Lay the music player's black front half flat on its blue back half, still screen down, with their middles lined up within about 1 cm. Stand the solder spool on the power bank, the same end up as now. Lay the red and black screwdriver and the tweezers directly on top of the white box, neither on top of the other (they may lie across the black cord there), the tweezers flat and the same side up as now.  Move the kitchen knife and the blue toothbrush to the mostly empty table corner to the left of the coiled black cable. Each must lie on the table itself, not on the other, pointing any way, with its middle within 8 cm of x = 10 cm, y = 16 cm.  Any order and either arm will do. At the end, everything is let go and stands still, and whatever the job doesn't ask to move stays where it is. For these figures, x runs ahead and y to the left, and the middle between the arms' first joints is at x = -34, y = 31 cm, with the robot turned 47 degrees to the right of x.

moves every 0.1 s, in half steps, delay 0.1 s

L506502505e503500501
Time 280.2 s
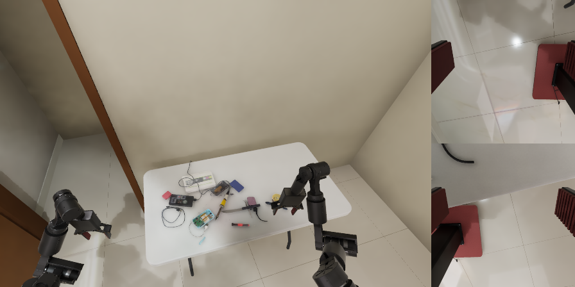C546 R590766382499600502600501501087e617734334 L366767353500600499600500505087e340738313

R499496506 L527508515499506496500e512502506
R499496506 L556514532500510490500e522504514
R501498504 L582520548501512484500e531504520
R501498504 L608524564504516481500e543504527
R499496503 L630526576505518479500e552502532
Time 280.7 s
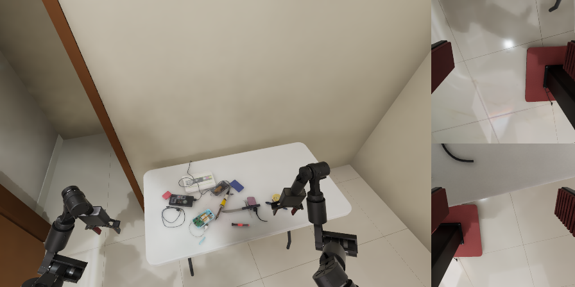C546 R590766381499600502600501501087e617734334 L380771364510599501599490498087e346738317

L648526585507520478500e559500537
L662528590509524477500e565496538
L673526597513524477500e572494538
L682524598517524479500e578490539
L685522596519526482500e583484540
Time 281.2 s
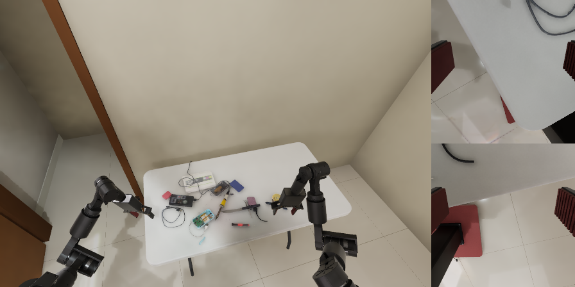C546 R590766382499600502600501501087e617734334 L416778387528596507594474478087e359737324

L686518593520526484500e585480539
L683516593524526486500e585476536
L677512587528524491500e586472530
L666506582529524492500e584470527
L656500575531524496500e584468523
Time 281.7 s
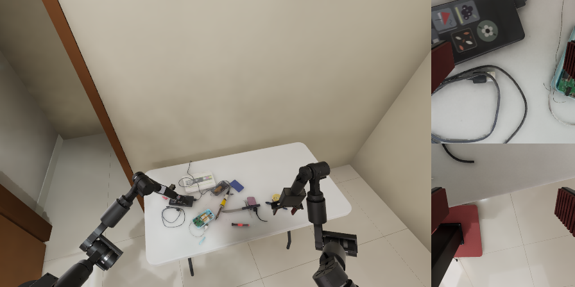C546 R590766382499600503600501501087e617734334 L461782413543588520583471452087e379732333

L641496568532522497500e577466517
L630492558532522500500e572466513
L612488554530520501500e567466510
L599484546528518502500e561470507
L581484536526516502500e549474505
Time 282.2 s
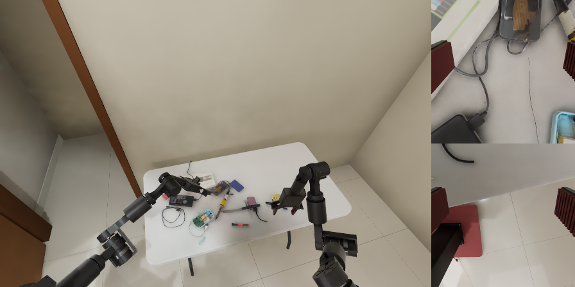C546 R590766382499600503600501501087e617734334 L494780432549579538570490430087e397724337

L566484525521514502500e540478502
L547486516514510503500e530482501
L531492506508506502500e520488501
L516496499e509496499
L508500494
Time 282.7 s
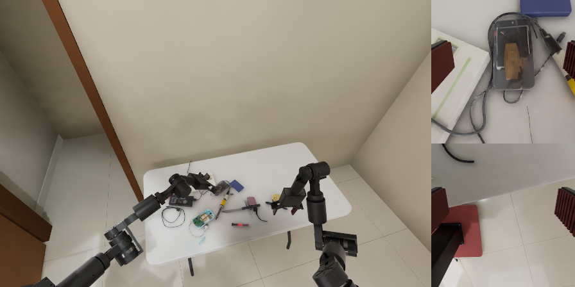C546 R590766382499600503600501501087e617734334 L504777438551574544565500424087e404720338

L505500494
L505500494
L505502494
L504500495
hold
hold
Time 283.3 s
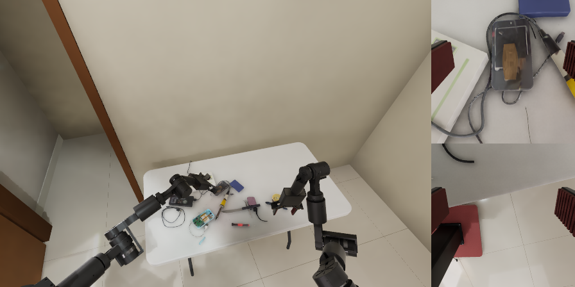C546 R590766382499600503600501501087e617734334 L504777437551574544565500424087e404721337

hold
L502508499502500499483
L504516499503498498483
L503518498502498496487
L505518497504500495500
L503518498504498495505
L502518499e484508499
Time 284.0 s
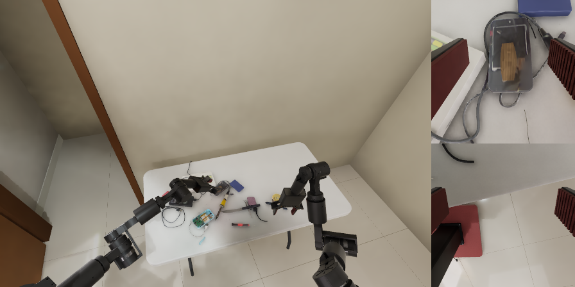C546 R590766382499600503600501501087e617734334 L505781437553571547566500425068e403724335

L503518498503500498500e484502501
L500518500
L499520498503500498500
L502518499
L500520500502498499500
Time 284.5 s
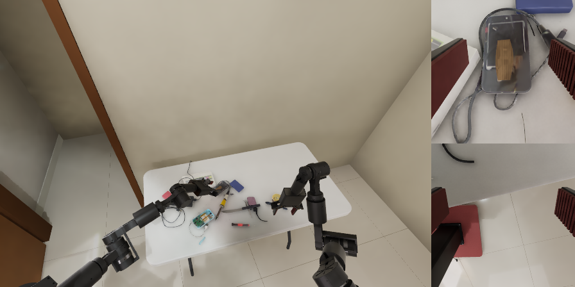C546 R590766382499600503600501501087e617734334 L506785436554569548566500425068e401726334

L502516499
L503518498502500499500
L502520499e489500502
L499518498e488498504
L497516499502500499500
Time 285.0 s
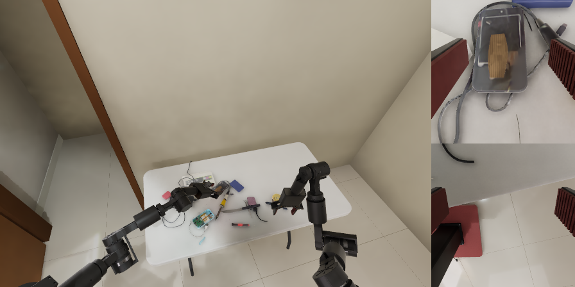C546 R590766382499600503600501501087e617734334 L508789436555568549566500425068e400727333

L497514502
L500514500
L500512500
L500508500
L500508500e493492507
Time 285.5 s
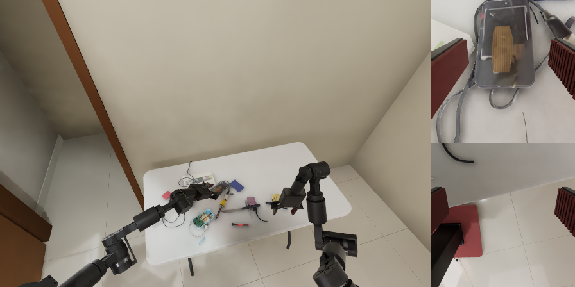C546 R590766382499600503600501501087e617734334 L507792436555567550567500426068e400728333

L500508500e493492507
L498508501
L498506501
L500506500
L500506500
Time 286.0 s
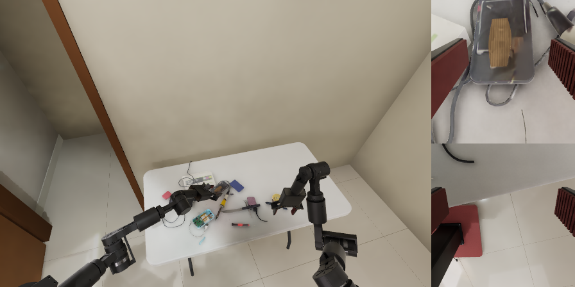C546 R590766382499600503600501501087e617734334 L507794436555567550567500426068e399727333

L500506500
L500506500
L500504500e493492507
L500504500e493492507
L497506502
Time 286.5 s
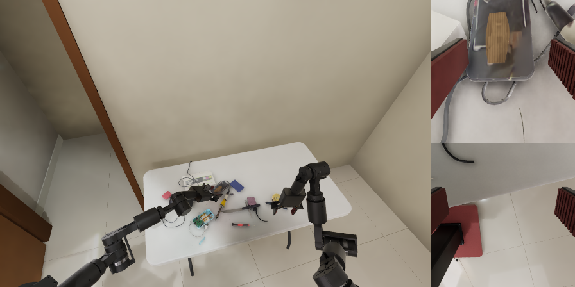C546 R590766382499600503600501501087e617734334 L507796435555567549567500425068e399727334

L500506500
L499504498
L499504498
L500504500
L501504502
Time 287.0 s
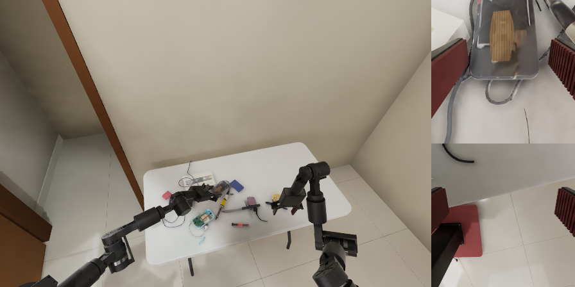C546 R590766382499600503600501501087e617734334 L507796436555567550567500426068e399726334

L500504500
L500502500500500500495e493492507
L500502500500500500495e493490507
L497502499500500500487
L498500501500500500490
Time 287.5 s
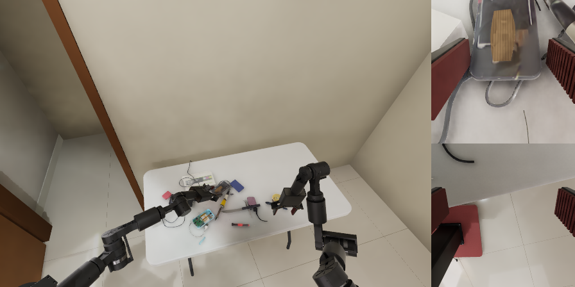C546 R590766382499600503600501501087e617734334 L507797436555567550567500425063e399725335

L500502500500500500494
hold
hold
hold
L500500500500500500507
